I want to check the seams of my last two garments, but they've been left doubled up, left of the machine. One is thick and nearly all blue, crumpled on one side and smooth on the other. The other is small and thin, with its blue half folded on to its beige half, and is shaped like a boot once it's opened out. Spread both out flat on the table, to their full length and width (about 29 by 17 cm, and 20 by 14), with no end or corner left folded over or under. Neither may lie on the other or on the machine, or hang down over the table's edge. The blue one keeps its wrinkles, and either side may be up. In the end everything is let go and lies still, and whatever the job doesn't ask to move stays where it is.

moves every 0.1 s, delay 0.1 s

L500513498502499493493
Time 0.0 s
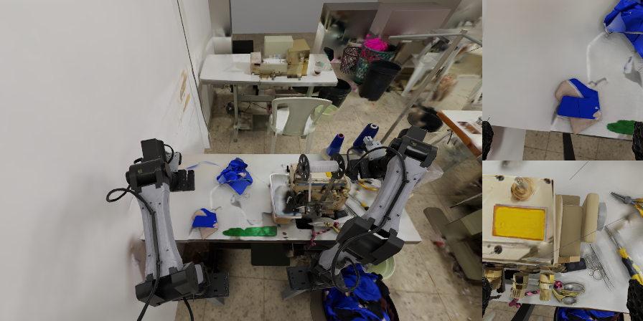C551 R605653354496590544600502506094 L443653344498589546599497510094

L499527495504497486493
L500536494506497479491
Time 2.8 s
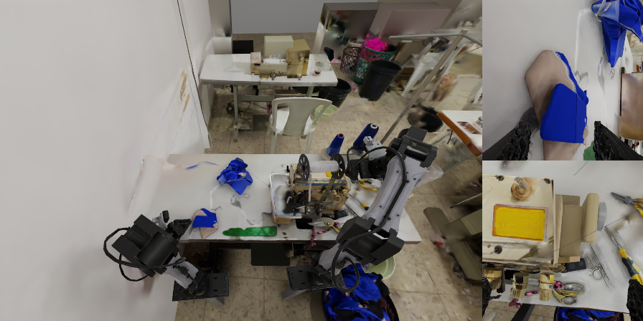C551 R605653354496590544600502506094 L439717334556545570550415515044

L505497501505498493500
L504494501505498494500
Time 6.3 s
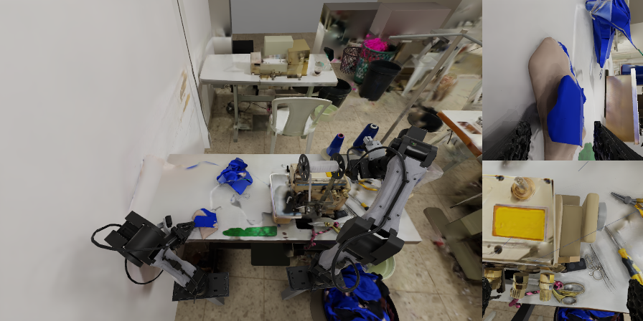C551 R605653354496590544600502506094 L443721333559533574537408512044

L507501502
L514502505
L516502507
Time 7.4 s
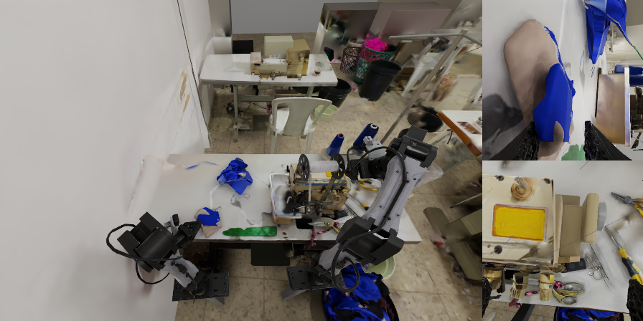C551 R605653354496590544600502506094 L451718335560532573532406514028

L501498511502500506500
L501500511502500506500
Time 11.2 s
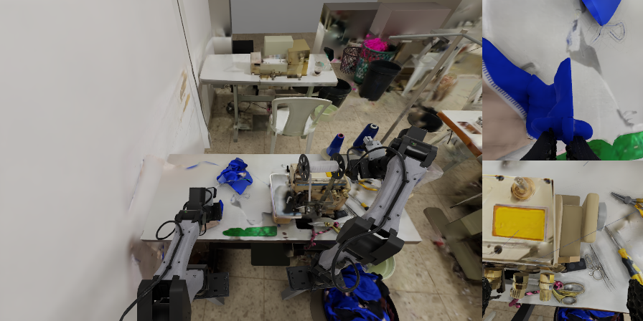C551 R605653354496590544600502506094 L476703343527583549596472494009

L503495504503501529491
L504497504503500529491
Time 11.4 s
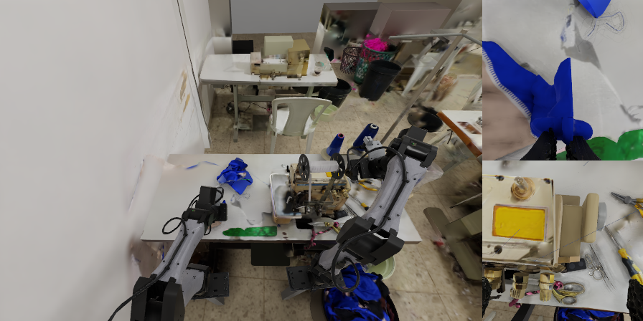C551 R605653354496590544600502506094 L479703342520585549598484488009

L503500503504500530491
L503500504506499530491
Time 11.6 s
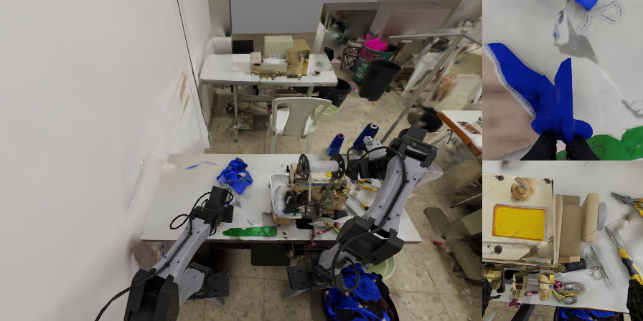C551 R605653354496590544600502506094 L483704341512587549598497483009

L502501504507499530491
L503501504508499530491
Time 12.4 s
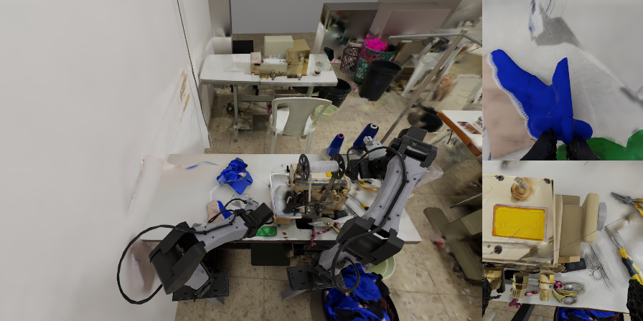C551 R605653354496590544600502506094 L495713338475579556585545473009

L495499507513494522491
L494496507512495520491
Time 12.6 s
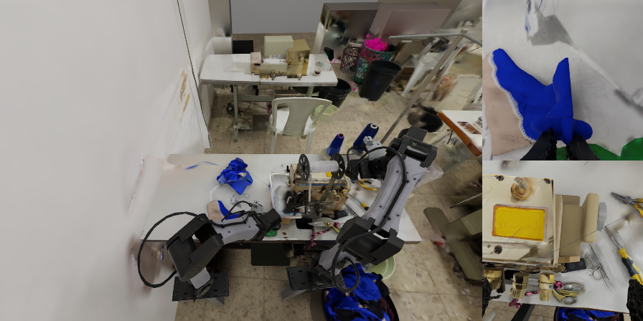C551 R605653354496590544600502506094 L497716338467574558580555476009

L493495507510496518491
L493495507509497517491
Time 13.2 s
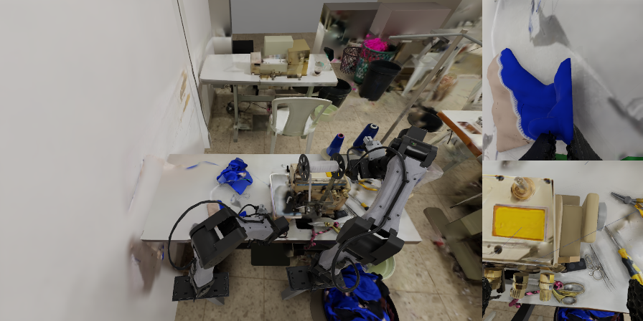C551 R605653354496590544600502506094 L499720338454564561571568482021

L493492504505500512508
L492490504505500511508
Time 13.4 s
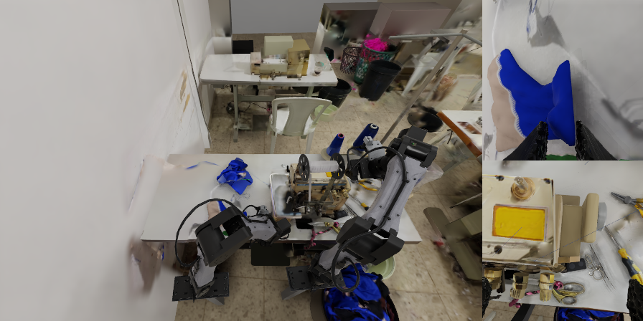C551 R605653354496590544600502506094 L499720338453563562571569483023

L492490504504500510500
L492491504504501510500
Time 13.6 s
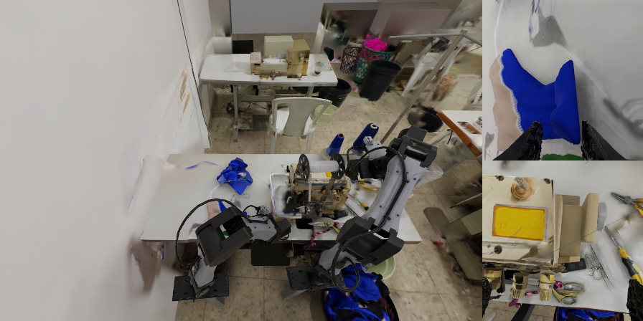C551 R605653354496590544600502506094 L499720338453563562570569484029

L492491504503501510500
L492491504503501510500
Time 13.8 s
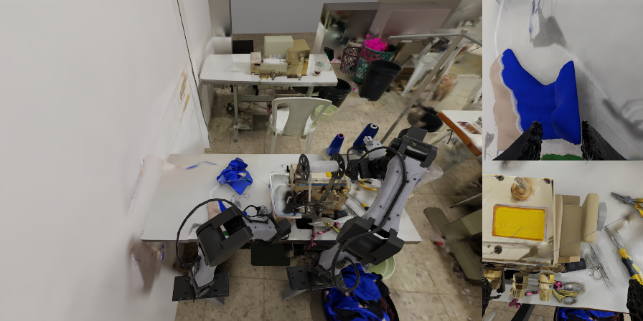C551 R605653354496590544600502506094 L499720338453563562570569484029

L492492504503501510500
L492493503503501509500
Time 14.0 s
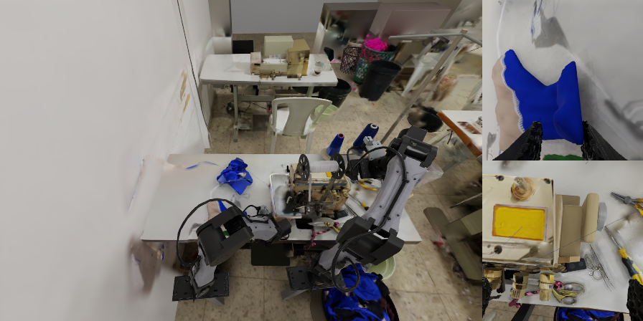C551 R605653354496590544600502506094 L499719338451561563568571485029

L493494502502500507500
L495495501501500505500
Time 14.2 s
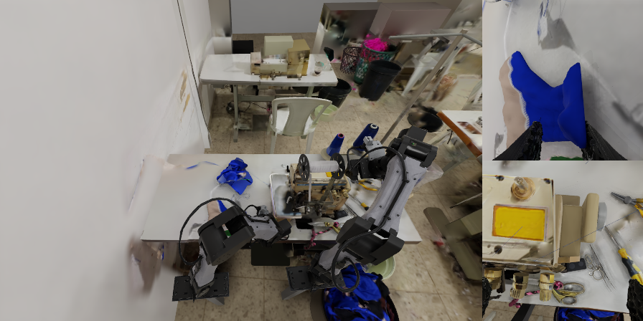C551 R605653354496590544600502506094 L498719339449559563566573485029

L498497501
hold
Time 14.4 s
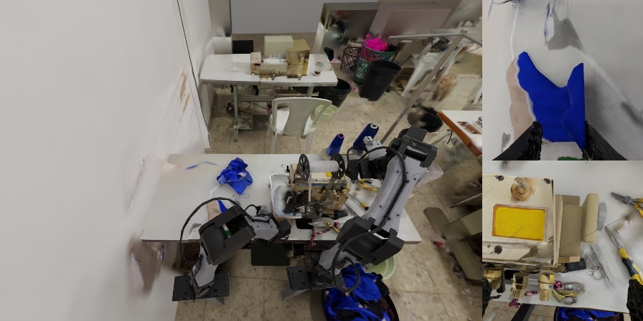C551 R605653354496590544600502506094 L497718339448557564564575486029

hold
hold
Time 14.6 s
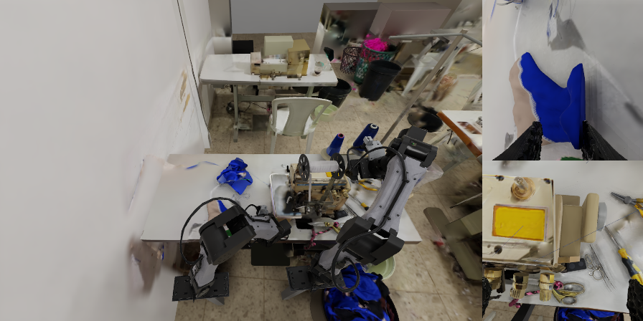C551 R605653354496590544600502506094 L497717339447556564563576486029

L504499497
L507497494
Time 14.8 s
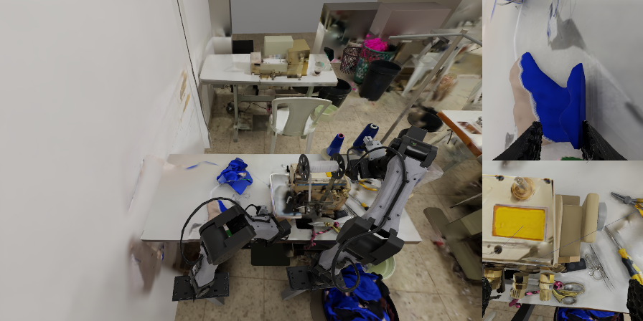C551 R605653354496590544600502506094 L497717339447556564563576486029

L513491488
L516486483
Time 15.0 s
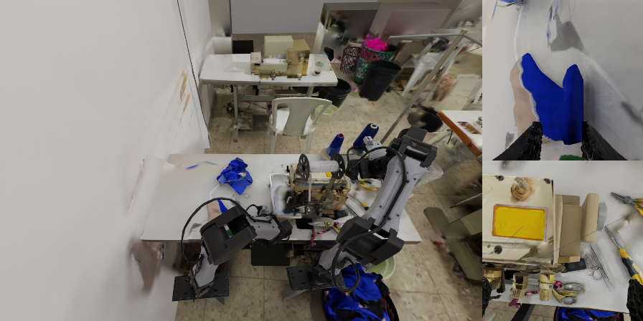C551 R605653354496590544600502506094 L500716338448555565563576486029

L510470486496506500500
L502456491492511501500
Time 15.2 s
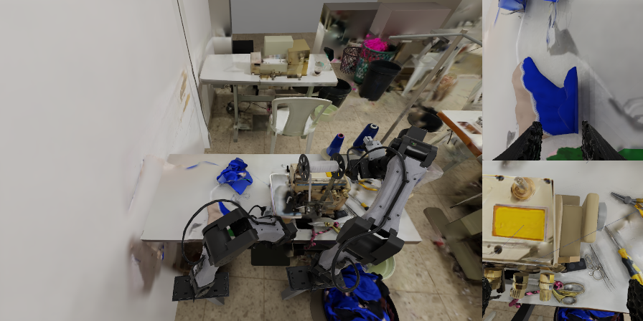C551 R605653354496590544600502506094 L503714337449555566563576485029

L495453509490513501505
L496453525490514500505
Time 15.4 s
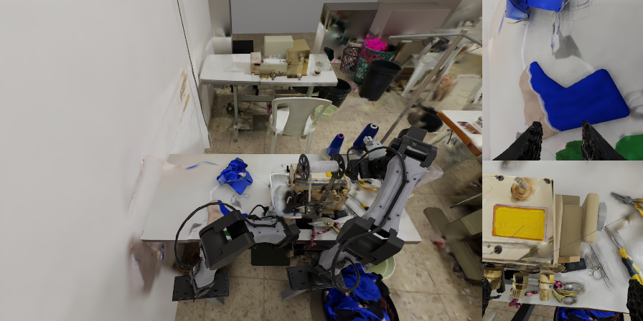C551 R605653354496590544600502506094 L504707336453556568562576481030

L496471537490512502511
L501485544491511501508
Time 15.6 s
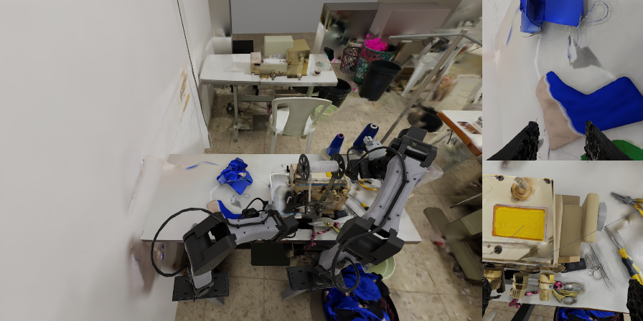C551 R605653354496590544600502506094 L502700340455557569559576475035

L509491546493512498500
L514492536495511494500
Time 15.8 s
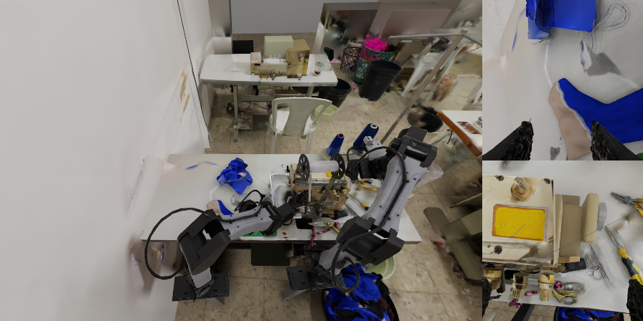C551 R605653354496590544600502506094 L499698347454559566554578468041

L517490538496513492508
L517488542496515492508
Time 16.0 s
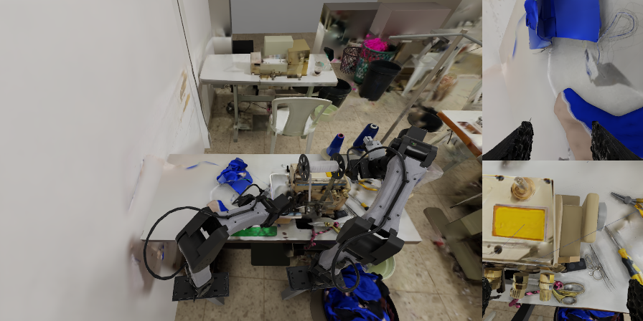C551 R605653354496590544600502506094 L499698351455561566552577464043

L516485550496516491500
L517484542499514490500
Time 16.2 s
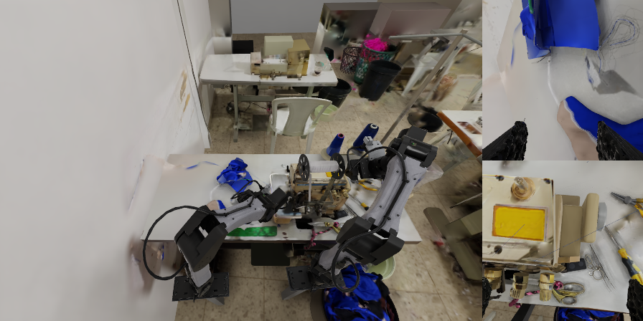C551 R605653354496590544600502506094 L498698357458564565550576457048

L519486542499516490507
L520489540498517491507
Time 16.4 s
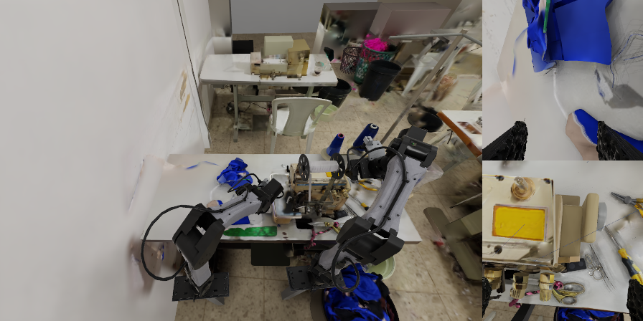C551 R605653354496590544600502506094 L498697362462566565548574453052

L519489542498516491500
L518490540500514491500
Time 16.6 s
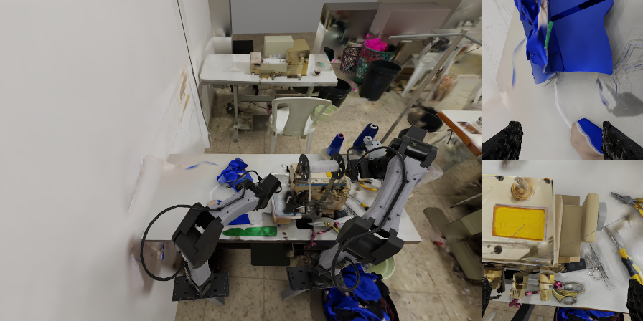C551 R605653354496590544600502506094 L498696366465568565546573449055

L518499533500513492500
L517504526501511492500
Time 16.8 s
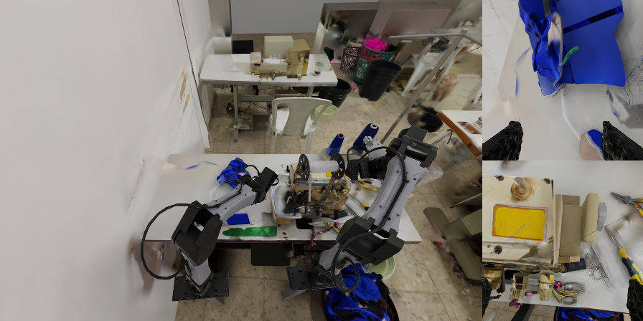C551 R605653354496590544600502506094 L498696371469570565544571445055

L516504523502509491500
L515502522503507491500
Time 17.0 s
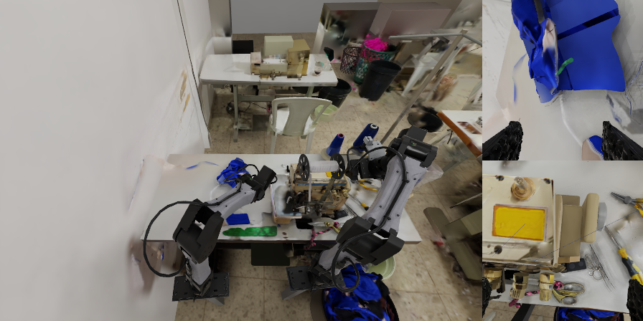C551 R605653354496590544600502506094 L498697372470571564542570443055

L514502520504506491500
L513503520504506491500
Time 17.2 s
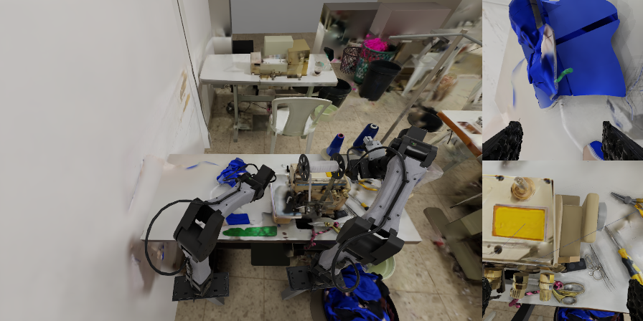C551 R605653354496590544600502506094 L499698374471571564542570441055

L513503519504505491500
L512503519504505492500
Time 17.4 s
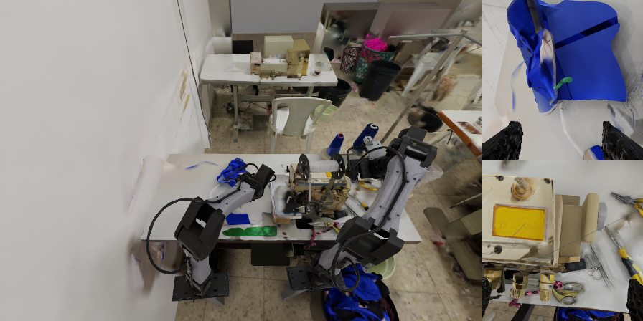C551 R605653354496590544600502506094 L499699375473571565542569441055

L511503516504505492500
L511500514504504492500
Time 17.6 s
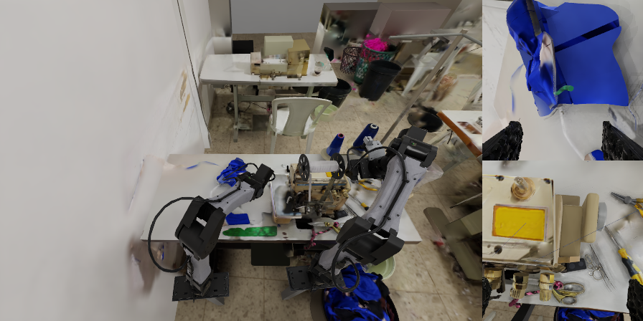C551 R605653354496590544600502506094 L499700376473571565541569441055

L511499512504504492500
L510499511503504492500
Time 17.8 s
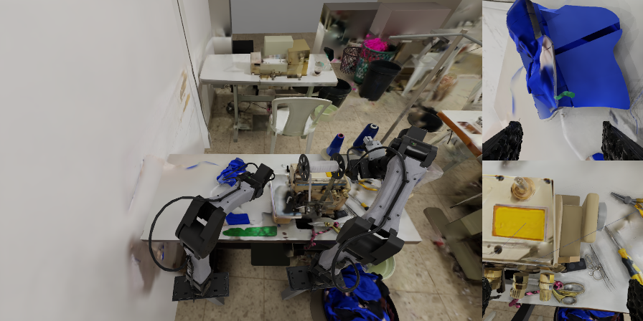C551 R605653354496590544600502506094 L499700376473571565541569441055

L511499511503504492500
L510499511503503492500
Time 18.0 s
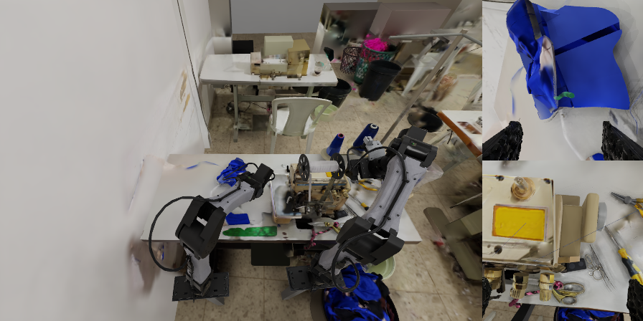C551 R605653354496590544600502506094 L499700376474571565541569441055

L509498510504503493500
L508498508504502494500
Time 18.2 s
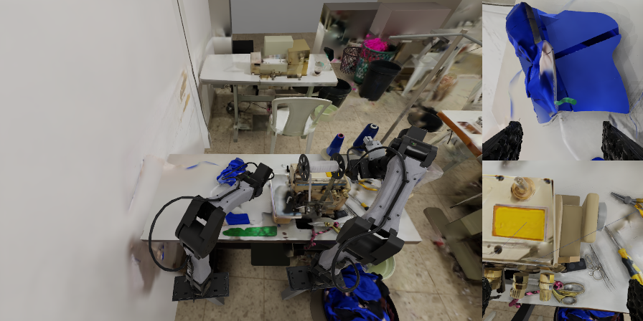C551 R605653354496590544600502506094 L500700377477572566542568440055

L507498506503501496500
L505497504503501497500
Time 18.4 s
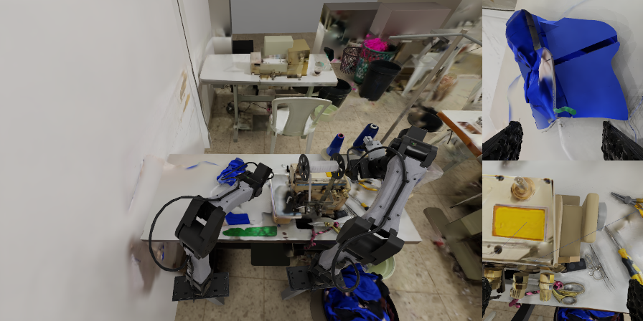C551 R605653354496590544600502506094 L501700378479572566543568440055

L503497503
L501498502
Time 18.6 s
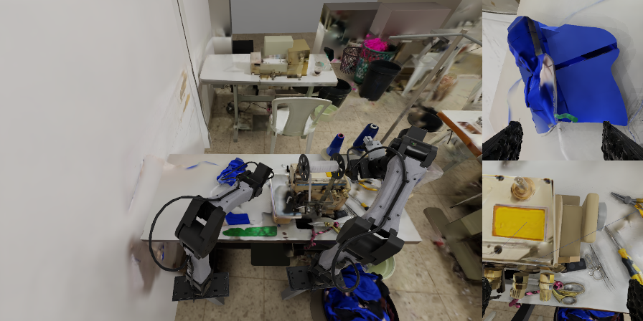C551 R605653354496590544600502506094 L502700379480571567544568441055

hold
hold
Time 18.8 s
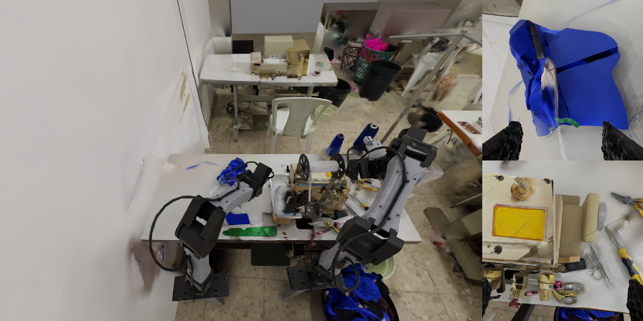C551 R605653354496590544600502506094 L502700379481571568544568441055

L499499499
L498499499
L498499499
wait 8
L498506510500499500500
L497513519500498500500
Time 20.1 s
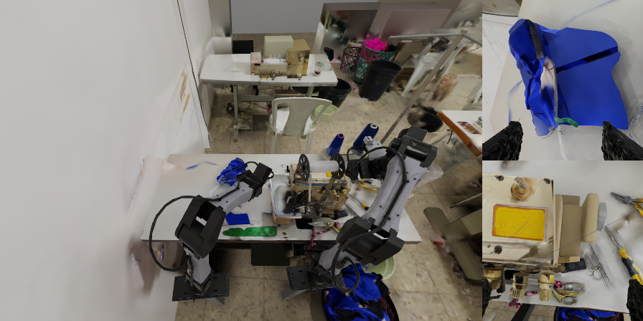C551 R605653354496590544600502506094 L502700379481571568544568441055

L498513519
L502518523
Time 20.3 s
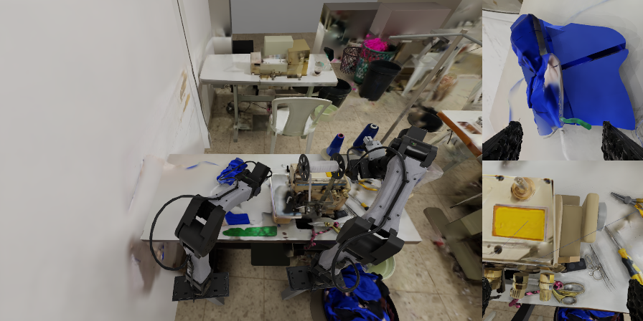C551 R605653354496590544600502506094 L499703381478571567545568442055

L506514524
L508509523502500498500
